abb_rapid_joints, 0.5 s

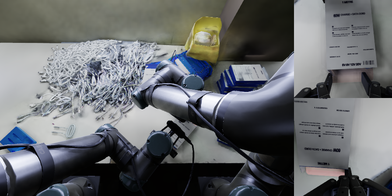R joints -48 -115 -108 -227 -82 82, 383 -176 21, 7 -8 -99, 64 77 -2, 1. L joints -131 -99 -142 -15 90 4, 223 -76 14, 19 -19 -96, -72 -70 0, 64. Camera 87 13 757, 46 0 -89, 1 -100 0
T_ROB_R: MoveAbsJ [-47.5,-115.5,-107.7,-227.3,-82.4,81.7], vmax, fine, tool0;
T_ROB_R: g_MoveTo 0.6;
T_ROB_L: MoveAbsJ [-131.4,-98.6,-142.5,-15.1,90.0,4.2], vmax, fine, tool0;
T_ROB_L: g_MoveTo 64.0;

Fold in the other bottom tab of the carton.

T_ROB_R: g_MoveTo 0.0;
T_ROB_L: MoveAbsJ [-132.0,-99.8,-142.2,-12.7,89.8,3.6], vmax, fine, tool0;
T_ROB_L: g_MoveTo 64.3;
